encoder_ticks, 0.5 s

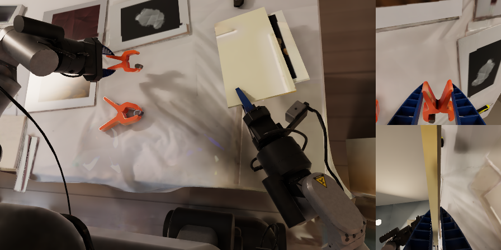R joints 15 -47 20 -125 27 4 57, 389 -152 100, 87 46 -19, -17 -9 -98, 10. L joints -58 61 -45 -84 71 69 -29, 525 249 68, 37 -13 -92, 93 -2 37, 43. Camera 158 -199 699, 24 27 -93, 6 -96 -26
2219,1514,2280,625,2352,2090,2698,10,1387,2742,1532,1092,2856,2831,1715,43

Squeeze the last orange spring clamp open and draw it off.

2225,1532,2273,670,2356,2039,2695,0,1378,2732,1532,1156,2906,2875,1755,0
